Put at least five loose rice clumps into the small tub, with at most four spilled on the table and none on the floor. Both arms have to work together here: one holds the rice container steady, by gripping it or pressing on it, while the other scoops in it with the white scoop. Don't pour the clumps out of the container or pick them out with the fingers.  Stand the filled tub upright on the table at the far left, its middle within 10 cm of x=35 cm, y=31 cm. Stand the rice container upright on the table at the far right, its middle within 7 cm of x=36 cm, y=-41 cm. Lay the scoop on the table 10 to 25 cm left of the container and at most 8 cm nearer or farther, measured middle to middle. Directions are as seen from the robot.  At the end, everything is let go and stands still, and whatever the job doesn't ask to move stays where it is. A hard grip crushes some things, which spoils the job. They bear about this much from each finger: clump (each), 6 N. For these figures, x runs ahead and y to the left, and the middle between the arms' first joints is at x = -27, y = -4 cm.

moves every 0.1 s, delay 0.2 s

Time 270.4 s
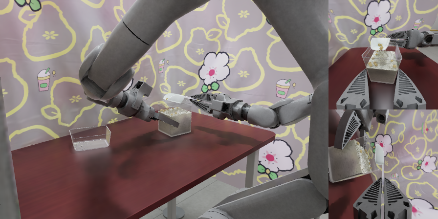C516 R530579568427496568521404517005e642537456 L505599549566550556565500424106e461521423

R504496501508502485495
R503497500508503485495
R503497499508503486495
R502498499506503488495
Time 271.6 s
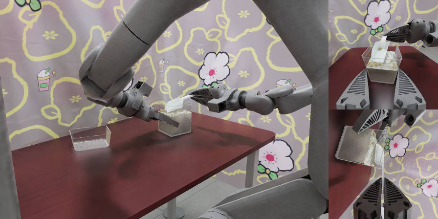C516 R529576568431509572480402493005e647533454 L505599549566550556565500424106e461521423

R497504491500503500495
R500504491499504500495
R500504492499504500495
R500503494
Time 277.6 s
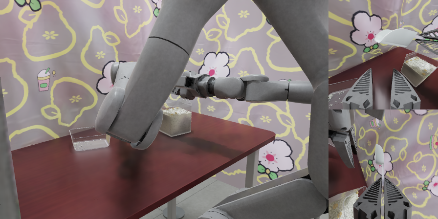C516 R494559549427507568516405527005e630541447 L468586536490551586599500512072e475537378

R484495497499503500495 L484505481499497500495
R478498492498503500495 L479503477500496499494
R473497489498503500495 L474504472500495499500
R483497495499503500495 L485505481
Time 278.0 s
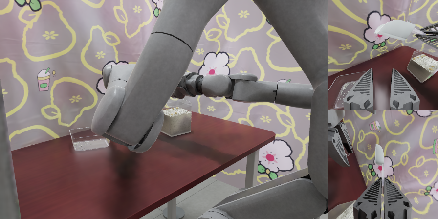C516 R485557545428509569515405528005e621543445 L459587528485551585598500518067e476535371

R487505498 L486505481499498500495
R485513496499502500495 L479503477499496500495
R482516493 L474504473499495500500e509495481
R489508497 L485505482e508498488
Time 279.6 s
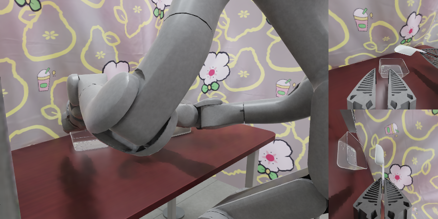C516 R462582533431512571515406530005e597545442 L426589496468551580593500537044e482526350

R496510501 L490504488499498500500
R498508502 L491503491
R498507501 L493503492
R498505501 L493503492500498500500
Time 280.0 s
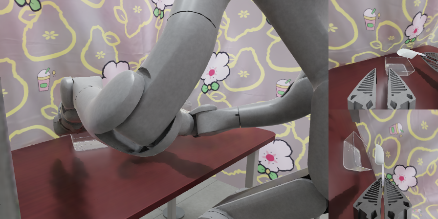C516 R460587532431512571516406530005e594546444 L421589491466551579592500539042e484525347

R498505501 L495502494
R498504501 L494502494
R499504501e499503507 L493501494
R499504501e500503508 L495501495
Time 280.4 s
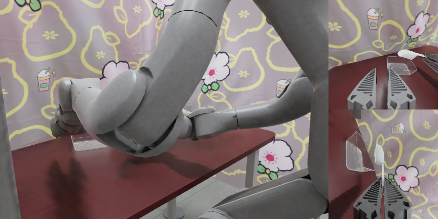C516 R459589532431512571515406530005e592546445 L419590489465551578591500541042e484525347

R501504504 L496501495499499499500
R502502504 L497501497
R502501503 L498501498
R502500503 L498500499
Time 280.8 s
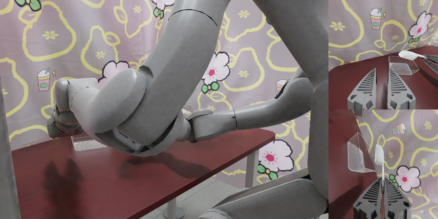C516 R457591531431512571516406531005e591547446 L418590488464552578591500542042e484524346

R502500503
R502500503
R502500502
hold
hold
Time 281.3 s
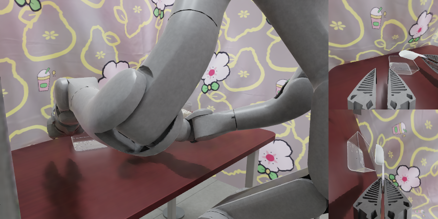C516 R458591531431511571516406530005e591547446 L417590488464552578591500542042e484524346

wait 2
R498502499502499497495
R497504498504498493495
R494507498507497488495
R493508498510496485495
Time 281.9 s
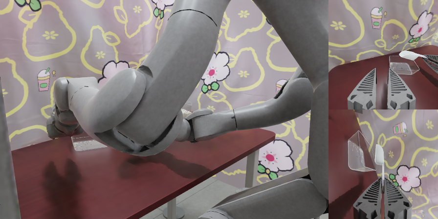C516 R458591531431512571513405529005e591547447 L417590487464552578591500542042e484524346

R492505499511496484495
R492503500510497484495
R491495501510497484495
R490488501510497484495
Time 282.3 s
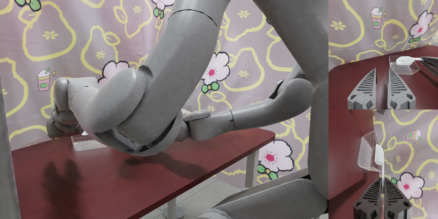C516 R455594530430518569491402517005e590548450 L417590487464552578591500542042e484524346

R490482503509497484495
R490480503509497484495
R489478503509497484495
R488477501509497484495
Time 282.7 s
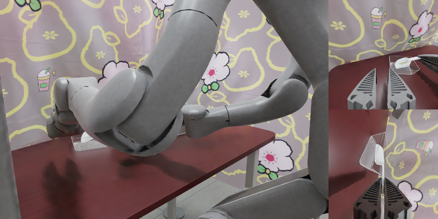C516 R451591529432527569467406504005e588550456 L417590487464552578591500542042e484524346

R486477498509497484495
R486479497509496484495
R484480496509496483495e481499515
R484480497510496483495
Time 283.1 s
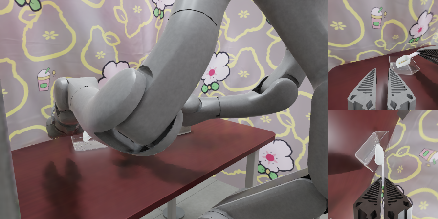C516 R448584529437534570446416492005e584550462 L417590487464552578591500542042e484524346

R485483498508497487495
R488486498506497490495
R493492498504498495495e492497494
R496495499e497498492
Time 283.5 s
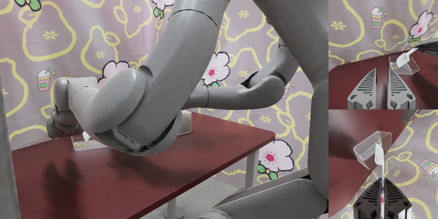C516 R443578528442539572430431482005e577549466 L417590487464552578591500542042e484524346

R500502498
R501502499
hold
hold
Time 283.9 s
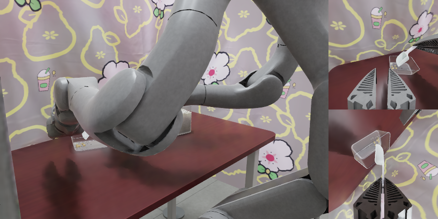C516 R442576528442539572429433479005e575549465 L417590487464552578591500542042e484524346

hold
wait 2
R504496500500501502495
R508493500501501505495
R517486502503501511495
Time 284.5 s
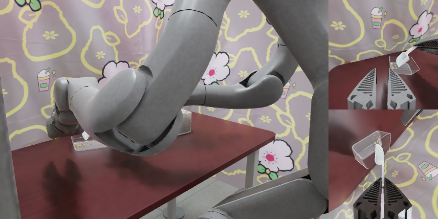C516 R442576528442539572429433479005e576549465 L417590487464552578591500542042e484524346

R524481501504502515495e531505487
R529488510501505515495e526502484 L502500513502501497500
R531497518498508514495 L504500526504503493500
R527505525495510511495 L505499536505504490500
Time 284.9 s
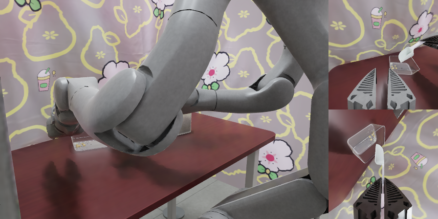C516 R448569529439526575440423477005e583550462 L417590488465552578591499542042e483525347

R523511528493511508495 L502498538505504490500
R519509527494510507495 L501498538505503491500
R519509527494510507495 L498503532504502494494
R521510530493511507495 L497508527502501497494
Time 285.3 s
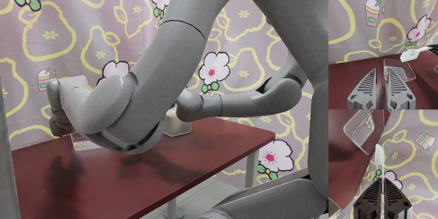C516 R458571539445522581449415489005e586550459 L419592500475552582592485537042e478528356

R519509528493510507495 L495509522
R518507527494510507495 L495507518
R518507530494511507495 L497508514
R517507528494511507495 L498508511
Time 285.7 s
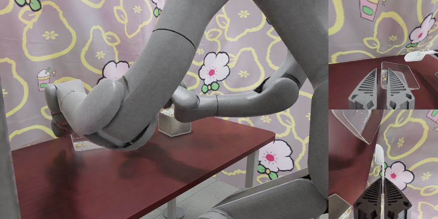C516 R466575550455525586457410504005e583549458 L418596510478551583591480536036e475531364

R517508528494511507495 L499507509
R518511528493511508495 L499506508
R514508522495508506495 L501504506
R509515512496507505495 L501501504501501500464
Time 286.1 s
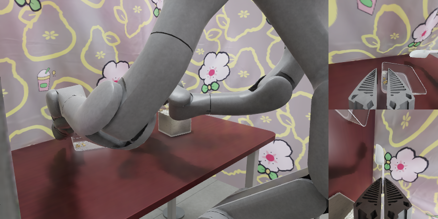C516 R473579561465529589467407518005e578548458 L417600513478551583591480536036e474533368

R508525506496508505495 L502499502501501500464
R506531502496507505495 L502499502500501500483
R504531498497506504495 L502499502
R503525498498504502495e484490491 L502499501
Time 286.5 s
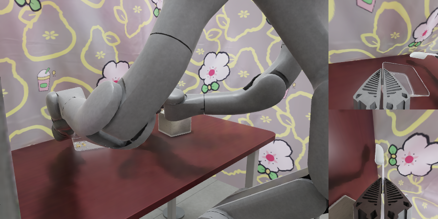C516 R477587565472532590476407526005e573546458 L417600514478551583591480536003e474533369

R501518498498503501495 L502500501
R499513497 L501497500
R498509498 L501494500
R499503500500500500540 L497488496500499500498
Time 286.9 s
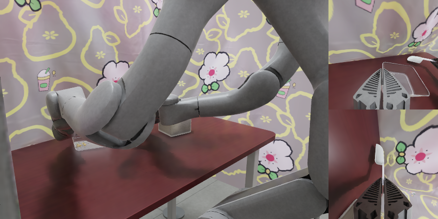C516 R478596565476534591480407530005e568543455 L417600514479551583591480536003e473533369

R499501500500500500540 L494485492500497500498
R499500500500500500535 L485489482500493500498
R499500500500500500512 L480494474500490500498
R499500501500500500505 L487500479500492499498
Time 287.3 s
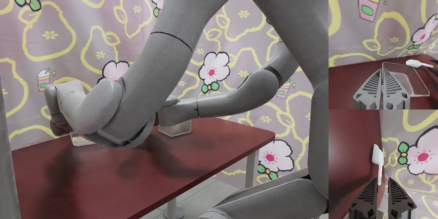C516 R478597564476534591480407530041e567543455 L415595512476550583590481538003e474532367

R500499499 L489503479500492499498
R501498496 L482503474500490499498
R501498495 L481502474500489499498
R504497491 L481502474500489499498e518509494
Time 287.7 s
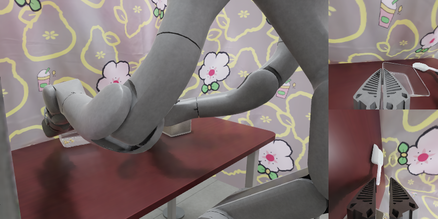C516 R478597564476534591480407530049e567543455 L407594503466550580585481549003e478533363

R505495487 L480502472500488499498e519509495
R506496486 L482504473499489499498
R506494486500501502500 L482503474500489499498
R507491485501501504500 L479502472500489499498
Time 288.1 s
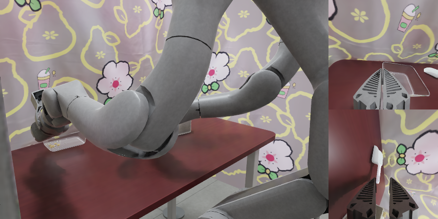C516 R478596561475534591480407530049e569543453 L398593492454550573576481562003e484535360

R507490485501501504500 L481502474500489499498
R508489487501502507500 L481503474500489500498
R508483489502502511500 L480506473501489499498
R507489491501502508500 L486505480501492499498
